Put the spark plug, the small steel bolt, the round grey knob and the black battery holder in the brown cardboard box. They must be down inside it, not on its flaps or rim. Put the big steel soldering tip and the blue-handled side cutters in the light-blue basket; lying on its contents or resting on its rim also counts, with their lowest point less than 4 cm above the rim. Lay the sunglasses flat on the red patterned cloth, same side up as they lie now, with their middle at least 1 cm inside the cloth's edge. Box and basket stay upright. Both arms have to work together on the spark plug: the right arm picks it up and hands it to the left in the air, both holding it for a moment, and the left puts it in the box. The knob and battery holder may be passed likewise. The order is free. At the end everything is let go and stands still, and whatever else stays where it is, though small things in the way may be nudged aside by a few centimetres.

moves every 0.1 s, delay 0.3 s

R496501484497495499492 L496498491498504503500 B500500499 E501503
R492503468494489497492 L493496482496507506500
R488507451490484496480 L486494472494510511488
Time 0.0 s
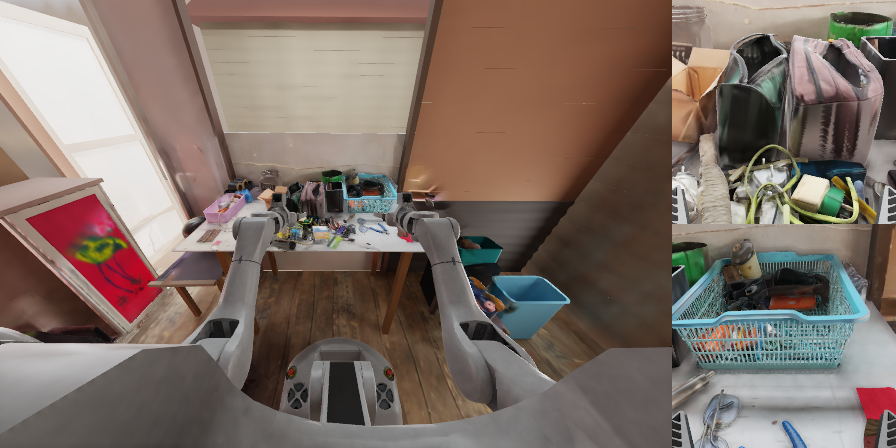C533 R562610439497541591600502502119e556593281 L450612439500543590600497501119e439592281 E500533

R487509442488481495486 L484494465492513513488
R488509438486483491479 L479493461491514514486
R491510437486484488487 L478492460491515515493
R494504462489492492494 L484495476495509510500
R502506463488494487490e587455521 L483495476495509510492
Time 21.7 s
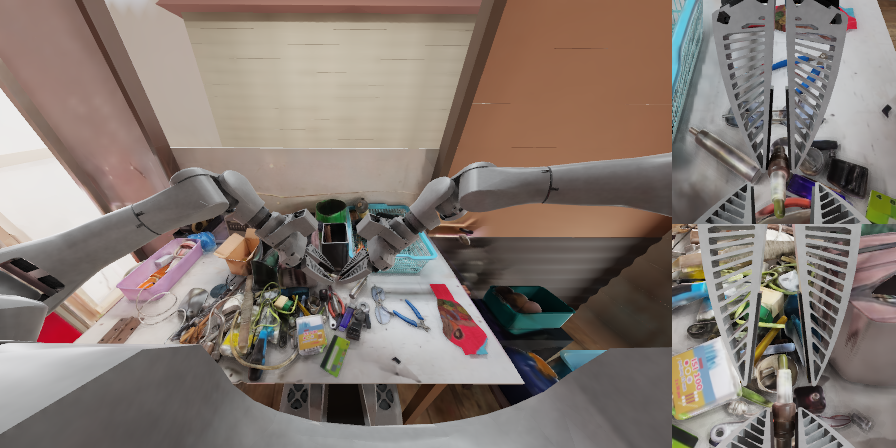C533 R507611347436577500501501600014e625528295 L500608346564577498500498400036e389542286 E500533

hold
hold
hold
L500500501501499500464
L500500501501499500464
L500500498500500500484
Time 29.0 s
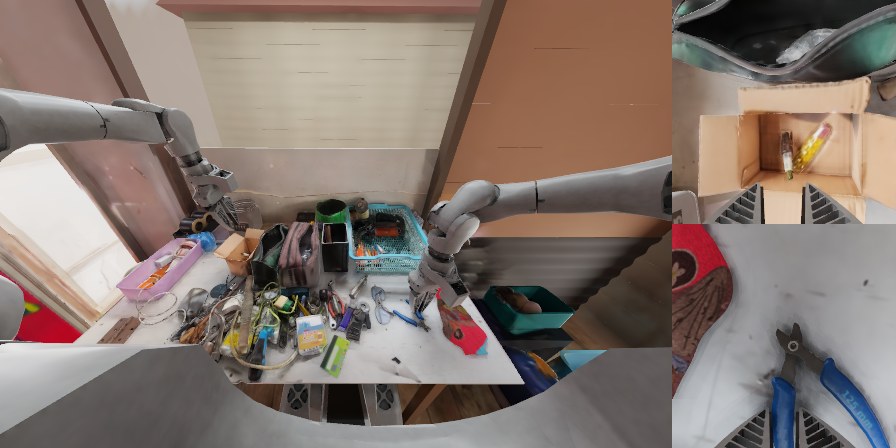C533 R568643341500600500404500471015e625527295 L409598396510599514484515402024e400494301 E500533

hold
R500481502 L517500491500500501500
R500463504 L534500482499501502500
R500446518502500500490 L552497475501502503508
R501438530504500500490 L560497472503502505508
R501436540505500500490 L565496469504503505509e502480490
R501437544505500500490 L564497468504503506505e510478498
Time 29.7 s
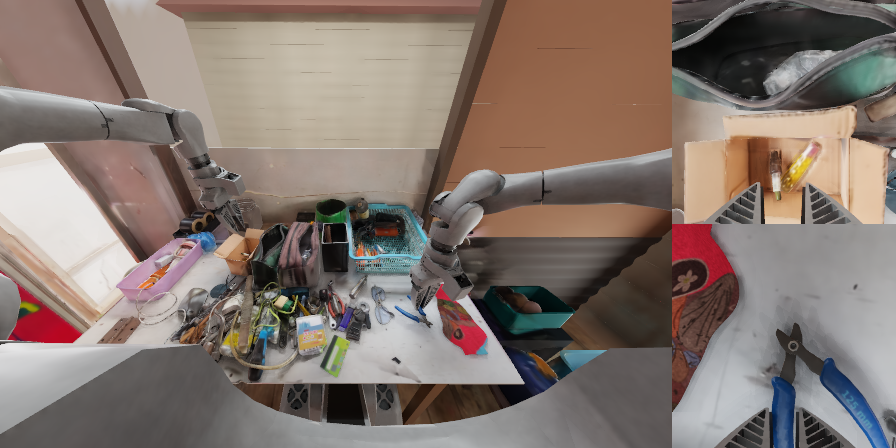C533 R568637341500600499404500472015e625525295 L415598392509599512483514402024e398492299 E500533

R501444551505499500490 L566493470504503506507
R501450556505499500490 L566497468504503506505
R500464560505500500490 L565502466503503506507
R499475565505500500490 L564506464503503506505
R501497565504499500490 L563514463502503506506
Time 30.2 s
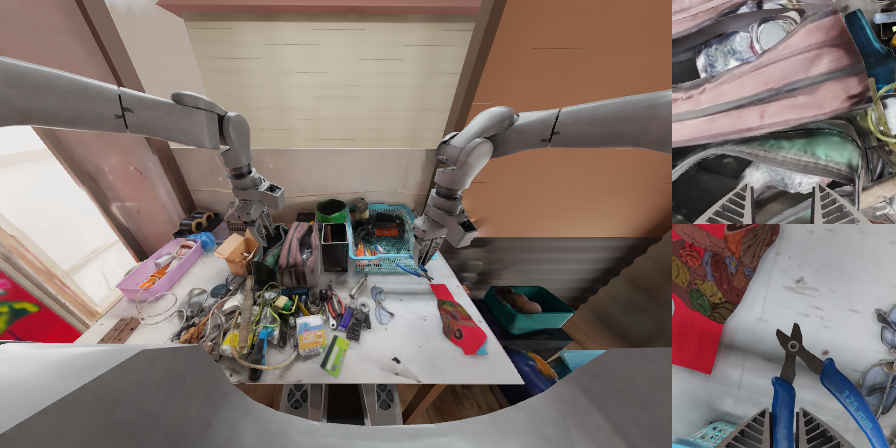C533 R569606362500600507404502472015e619512302 L448598376499598519478518404037e402484297 E500533

R501514563503499500490 L561520462502503507505
R501539550501500500490 L559529462502503507505
R498554539500500500490e455531524 L557536461502504506500
R496563528 L559536467499504503500
R494564524 L565538469496503501500e576512518
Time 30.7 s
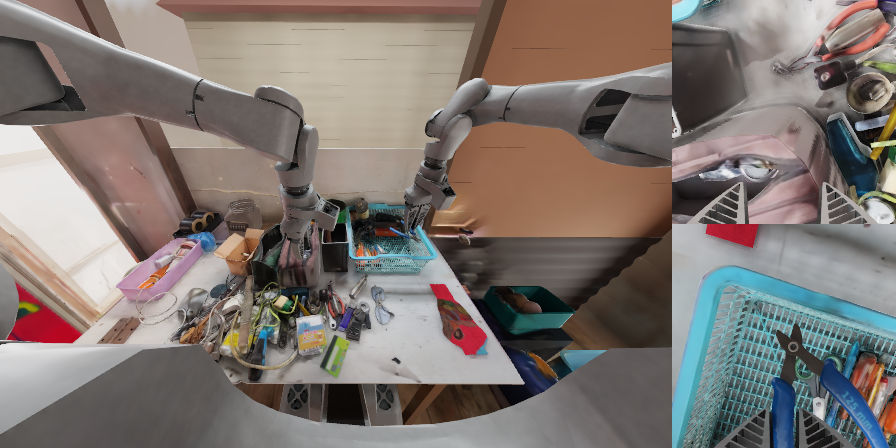C533 R571600397500598517404505473015e602515318 L480600360491596526474523406046e422481311 E500533

R495557513 L561544469489504497500e557517513
R494545508 L556547470484503494500
R496529505e488511501 L545539476483502492500
R497518502e494505500 L536531479483501492500
R493502506 L519517488490500495500e510505501
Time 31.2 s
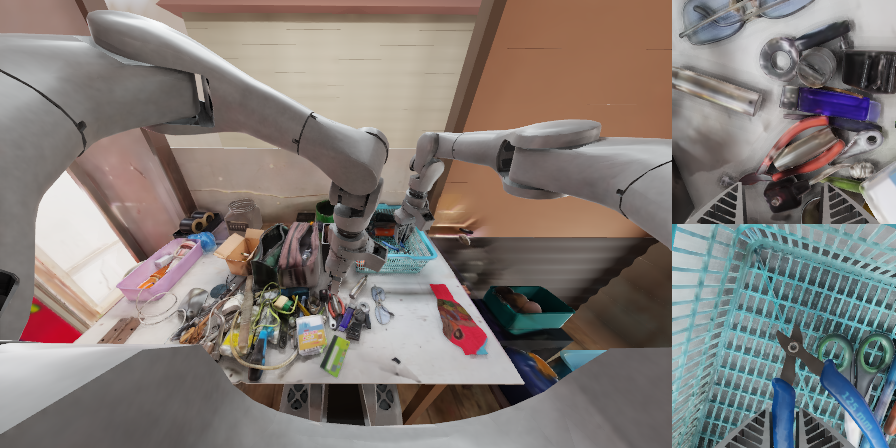C533 R571626409500599517404505473015e585529325 L504617346490597521469517406047e451485321 E500533

R495500503 L509506495497500498500e509497498
R498501501500500500516 L505499499
R499501500500500500516 L504499499
R499500500500500500515e504498500 L503500498
L503500498
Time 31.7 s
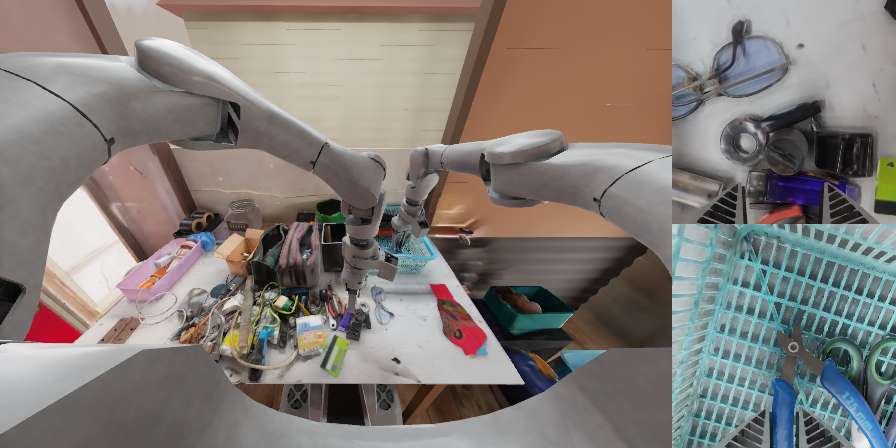C533 R570635411500599517404505472015e580533325 L517630339498600501468500405047e458490323 E500533

R496496503 L502500499
R498499501
hold
hold
R500485497 L507513497499498500490
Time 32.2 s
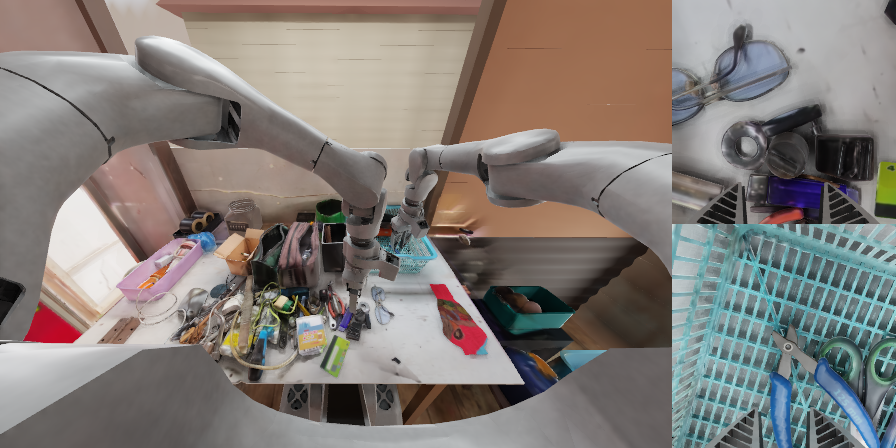C533 R570635411500599517404505472028e580532325 L518630339499600501469500405047e459490323 E500533

R499469495 L514526493499496500490
R502451492 L510525492499497500494
R503442490e524460495 L503516494
R503438490 L499510498
R503436492 L499509499e507501499
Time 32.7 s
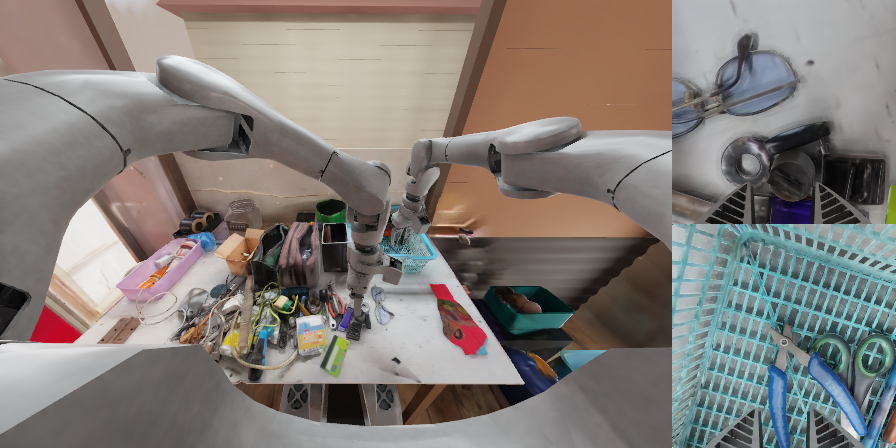C533 R569630410500599517404505472028e583528325 L521634339499600501471500404036e461494324 E500533

R502449493 L499508500e508499498
R501461495 L501504501
R501480496e504477495 L501503501
R501493498e503481496 L500503500
R497494504 L500502499
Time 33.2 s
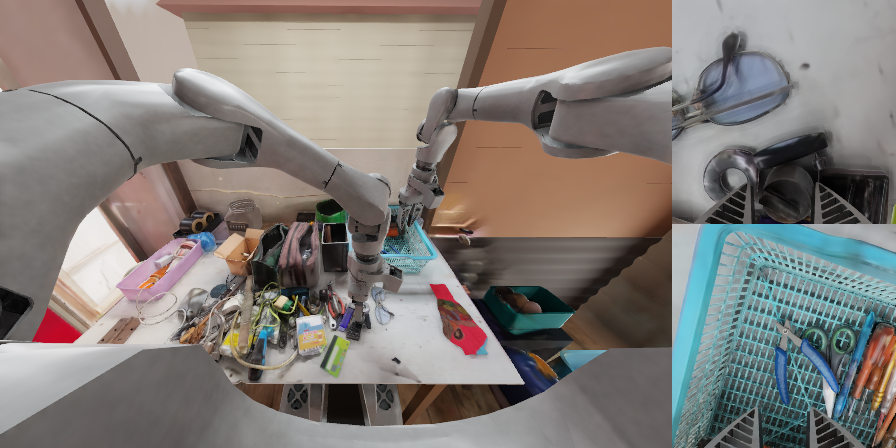C533 R570601405500599517404505472028e590511323 L521640337499600500472499404036e464497324 E500533

R497497502 L500501499
hold
hold
L499501498
hold
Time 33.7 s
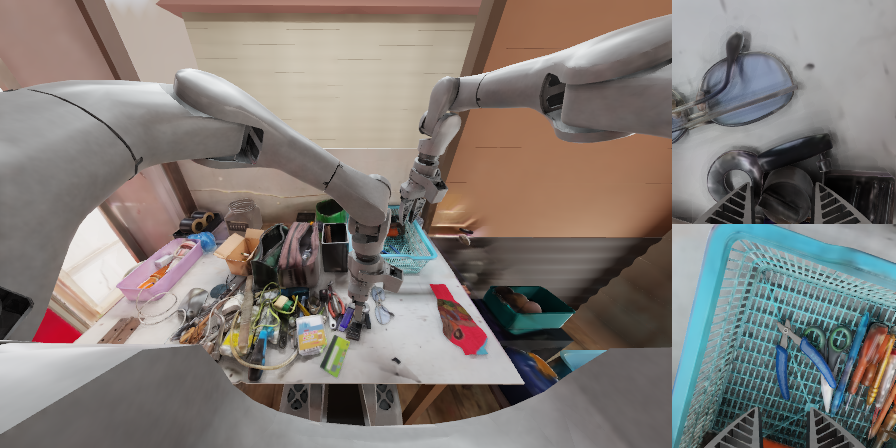C533 R570598404500599517404505472028e591505322 L522640337499600500472500404036e464497324 E500533

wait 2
L500500499500500501463
L500500500500500501463
L499500500500500500468
L500500500500500500468
L500500500500500500468
hold
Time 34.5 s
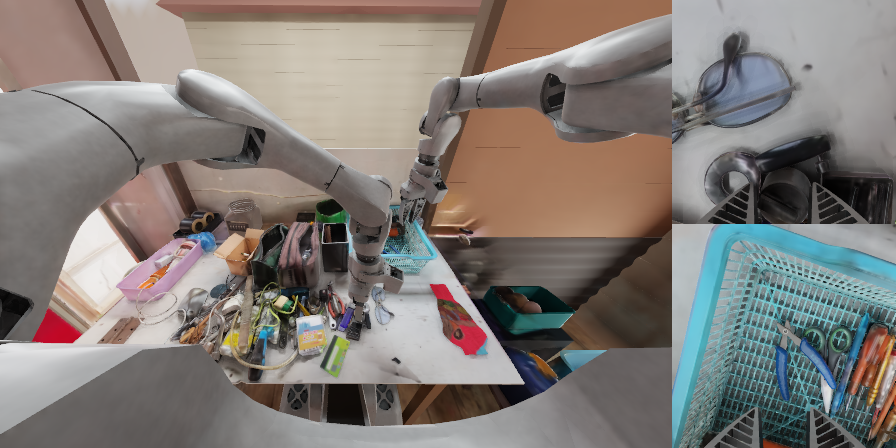C533 R570598404500599517404505472028e591505322 L522641337499600500472500404033e465497324 E500533

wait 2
R497500494500508501500 L497482502
R495500487500515501500 L494465504
R495498480499524501500 L478452513502499499490
R493496477499529502500 L463449520503498499490
R492495474499533502500e520467479 L456447524503498498490
R492495473499534502500e517470479 L455448527503498497490
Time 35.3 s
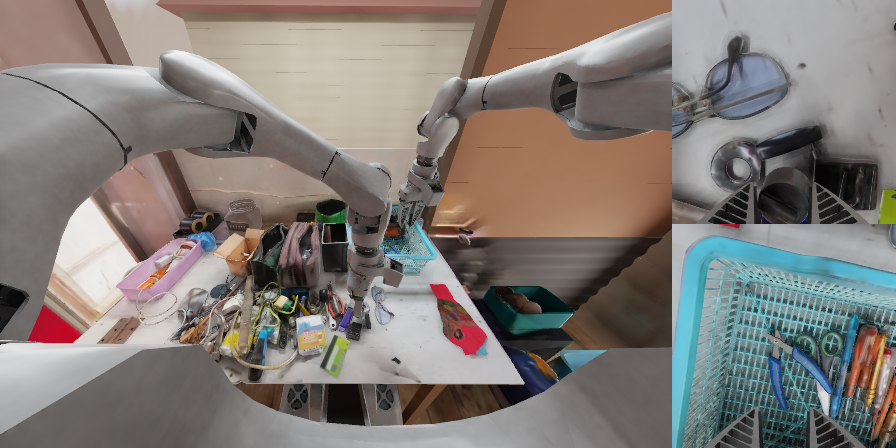C533 R569599401501599516402504482028e594504321 L521635337499600499472499404033e463493323 E500533

R491494475500532502506 L453451528503498497490
R491496475500531502506 L451454529504498497490
R491498475500531501505 L448460530504498497490e447484471
R491500475499531501500 L447465530503498497490e448492472
R492503474499531502500 L444474529503497497490
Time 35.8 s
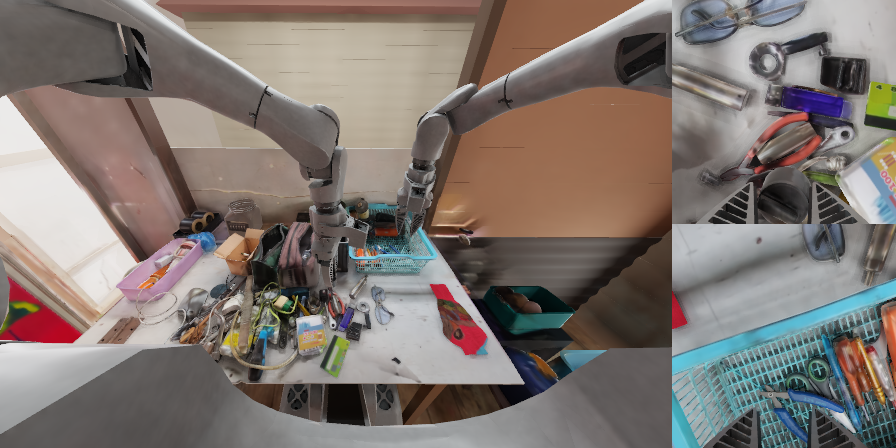C533 R563599386505599511409500540032e603491311 L497610348501600502475503403033e438474313 E500533

R492504473500530502500 L443478530503498497490
R491507472500531501500 L442484532503498497490
R491508472499531501500 L441488534503498497490
R490512472500530502500 L440492532503498497490
R490515472500530502500 L439494532503498497490e472517485
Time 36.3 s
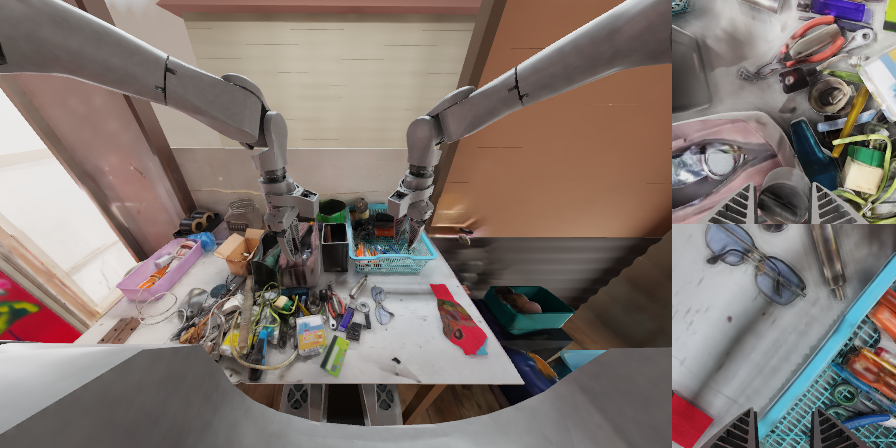C533 R558600372506600505444499583034e604484307 L468598361504600506478507403033e415471301 E500533

R490520469499531501505 L439497532503498498490
R491525468499531501505 L438501531502498498490
R492533465499529501500e508536512 L441513530502498498490
R492538464499528501500e510542512 L442523530502498498490
R495545463498525501500 L453541527
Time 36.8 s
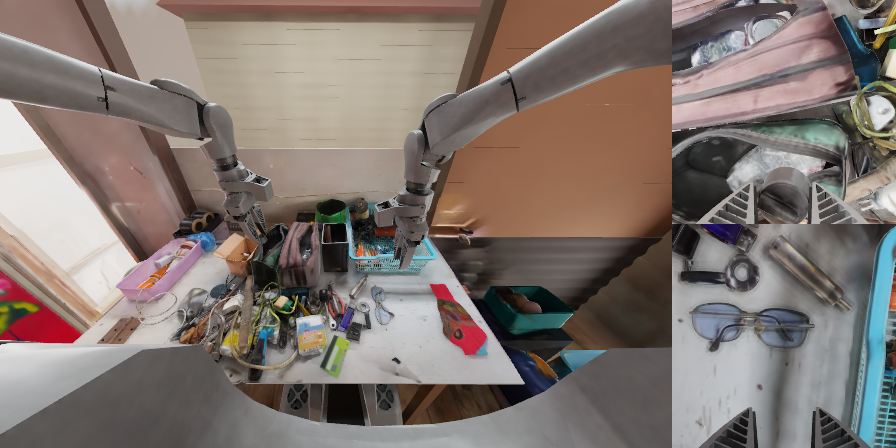C533 R552606359503600502491499600036e603484308 L440595376507599511481512403033e403477294 E500533

R494545468499521501500 L463553525501499499490
R493536476500514501500 L480564518
R493528484500509501500 L490569512
R495515493500505501500 L500559506
R497506498 L504548503
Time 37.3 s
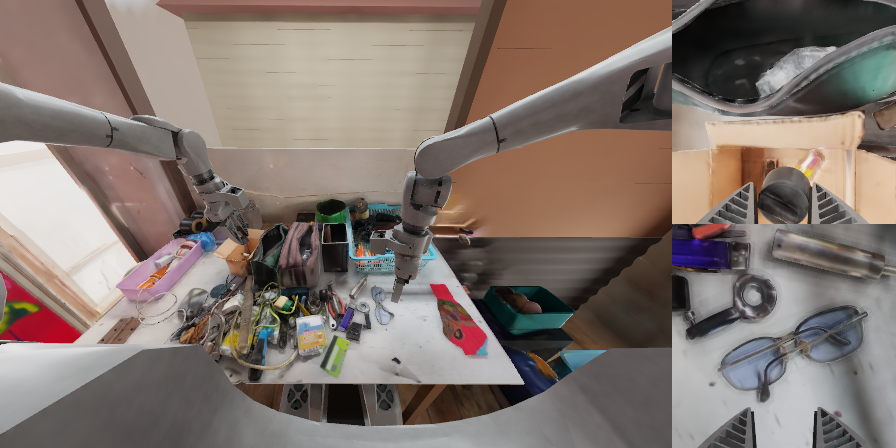C533 R548624343501600500538499592037e606501312 L416608391510598514484516403033e402489301 E500533

R498501501 L505530502
L504519501
L503509501
L503505501
L502501501500500500514
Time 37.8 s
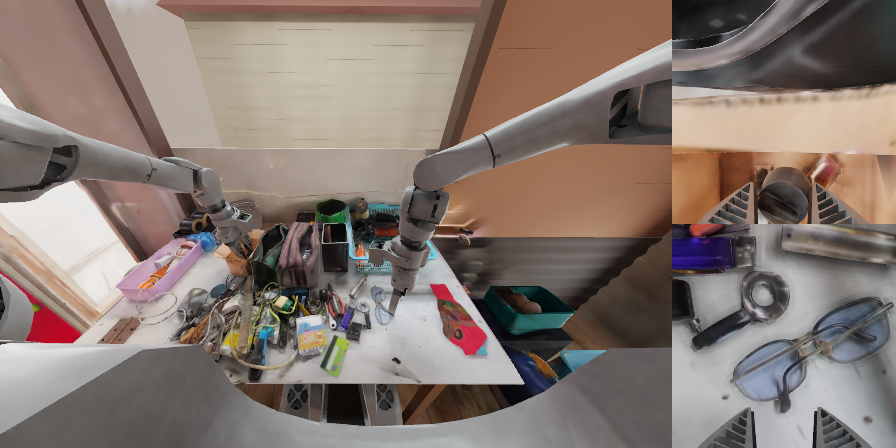C533 R547631339500600500546500589037e607504313 L413634396510599514484515402033e408503312 E500533

Re498495500 L502500502500500500514
Re498495500 L502499502501500500513
R499498501 Le496502498
hold
L498501499
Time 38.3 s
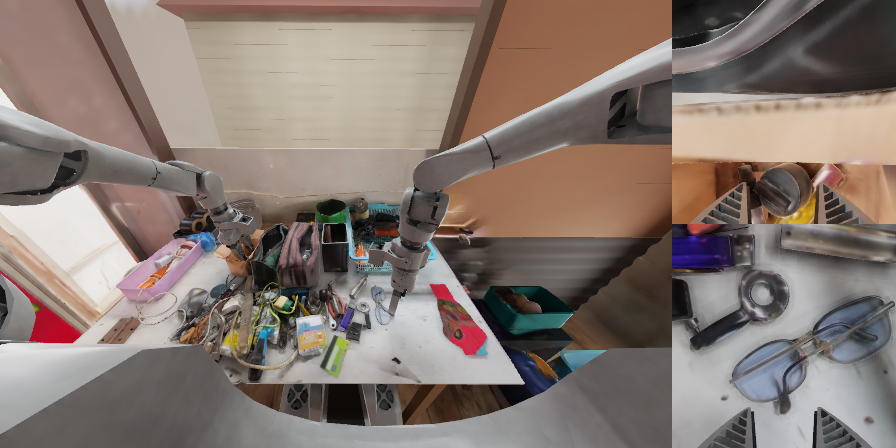C533 R547631339500600500546500589037e606504313 L414636396509599514484515402043e409505313 E500533

L498501499
hold
hold
hold
hold
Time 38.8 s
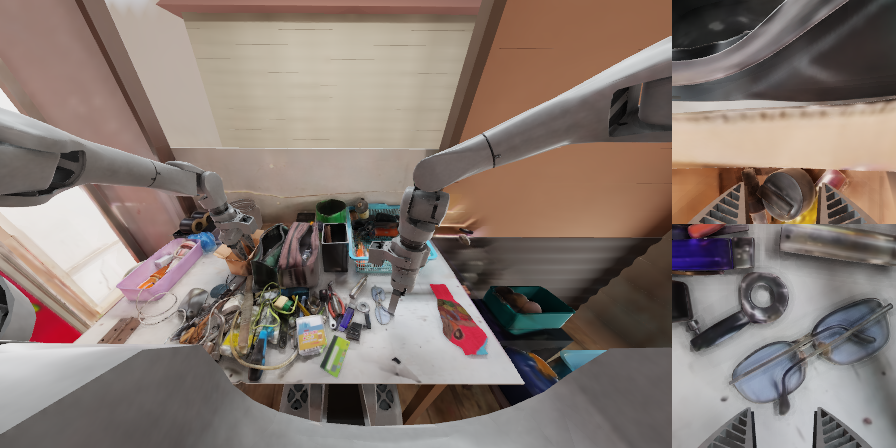C533 R546631339500600500546500589037e606504313 L415636396510598514484516403044e408505313 E500533

hold
R494510503500500500488 L499484498
R488520506500500500488 L497468495
R491526504500500500494 L494449496
R495526501 L492439496
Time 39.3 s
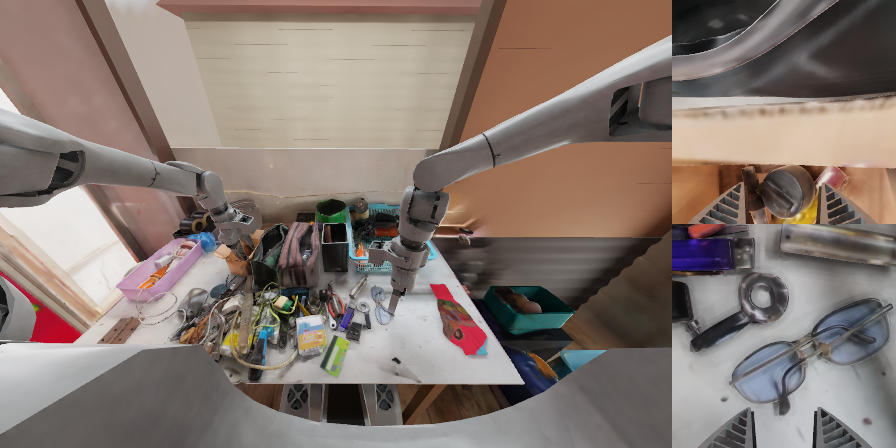C533 R546631339500600500546500589035e606504314 L414635396510599514484515403044e407504312 E500533

R499519502 L492434497
R501513502 L493434496
R501506502 L494446497
R502503502 L495458499
R501502502 L497478500
